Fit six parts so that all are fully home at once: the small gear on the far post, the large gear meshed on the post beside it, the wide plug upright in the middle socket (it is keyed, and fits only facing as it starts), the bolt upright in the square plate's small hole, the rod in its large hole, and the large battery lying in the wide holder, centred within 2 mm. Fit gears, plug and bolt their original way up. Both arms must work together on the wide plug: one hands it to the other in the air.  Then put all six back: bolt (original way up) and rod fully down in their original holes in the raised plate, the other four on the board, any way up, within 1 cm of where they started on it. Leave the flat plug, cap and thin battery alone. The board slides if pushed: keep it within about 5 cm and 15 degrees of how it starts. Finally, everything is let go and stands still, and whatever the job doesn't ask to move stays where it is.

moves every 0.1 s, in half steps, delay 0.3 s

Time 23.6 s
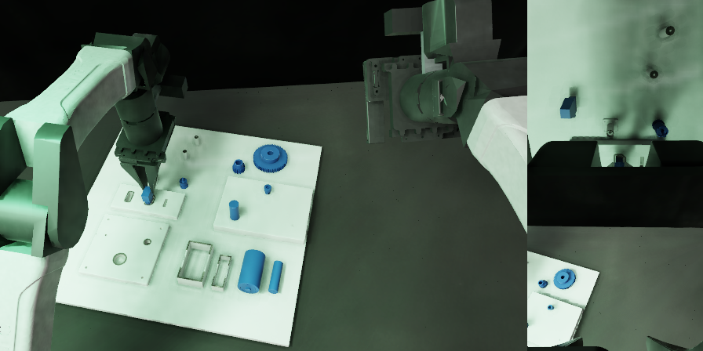C552 R548629370489570571599502514070 L456673378502600508599499483009

L522506563527500488491
L519500552523500491491
L516492545522500493491
L513492534516500493491
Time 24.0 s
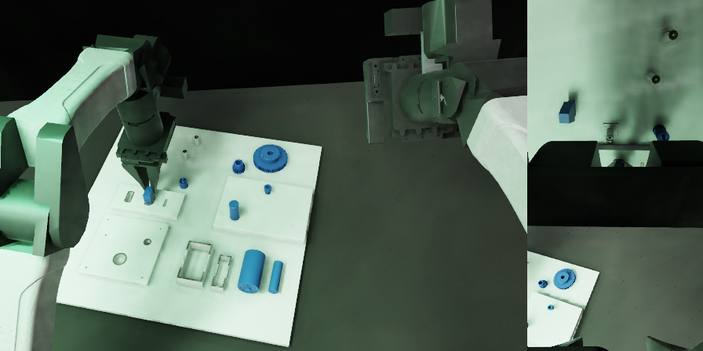C552 R548629370489570571599502514070 L456674378503600508599499484009

L507494524511500496491
L505494515509500498491
L504494509507500497491
L501494504504500499491
L498494500502500500491
L499494496500500502491
L497498493
L498500491
L499500494
L499502494
L499502496
L499502496
L499502496
L499502494
L499502496
L499502494
L499502496
L499502496
L501490504504500499491
L503478513511500498491
L503478513511500498519
L501480513511500498519
L501480513511500498518
L502474517511500496500
L504470519513502497500
